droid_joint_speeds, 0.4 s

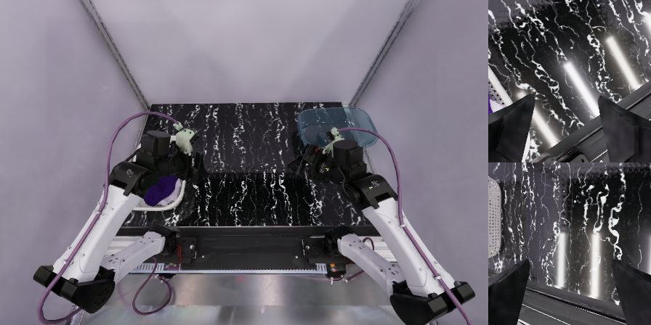R joints 20 47 51 -40 -8 36, 224 -173 236, 70 40 -59, 4 -85 -53, 86. L joints -21 53 60 -50 14 0, 219 180 242, 58 -48 -66, -51 -84 17, 69. Camera -121 10 857, 51 1 -86, 1 -100 -1

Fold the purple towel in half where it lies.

[0.00, 0.00, 0.00, 0.00, 0.00, 0.00, 0.00, 0.14, 0.19, 0.25, -0.47, -0.03, 0.83, 0.36]
